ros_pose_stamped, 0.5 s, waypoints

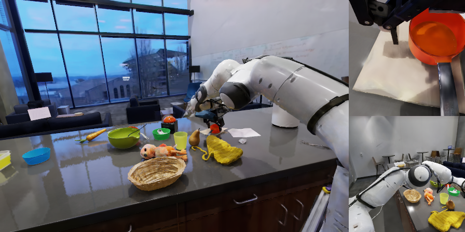R 686 -423 22, 1 -30 -95, -100 -3 0, 88. Camera 37 500 424, 73 -63 -26, -66 -75 -6
pose: {position: {x: 0.6863, y: -0.4232, z: 0.0224}, orientation: {x: 0.710, y: -0.688, z: 0.109, w: 0.103}}
gripper: {position: 0.0879}

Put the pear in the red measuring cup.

pose: {position: {x: 0.6837, y: -0.4084, z: 0.0858}, orientation: {x: 0.709, y: -0.689, z: 0.108, w: 0.106}}
